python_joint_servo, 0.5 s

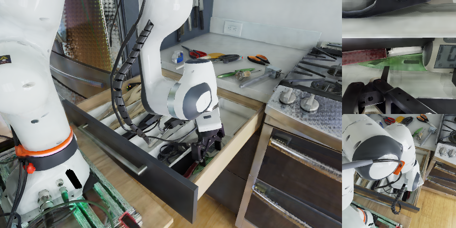R joints -16 26 -17 -146 -39 181 95, 393 -230 -139, 7 -19 -98, 100 5 6, 88. Camera -63 -514 412, 56 59 -57, 72 -70 -2
arm.servo_j([-0.271, 0.459, -0.300, -2.553, -0.686, 3.166, 1.665])
arm.gripper.move(0.088)

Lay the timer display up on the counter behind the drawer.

arm.servo_j([-0.378, 0.422, -0.162, -2.500, -0.642, 3.056, 1.625])
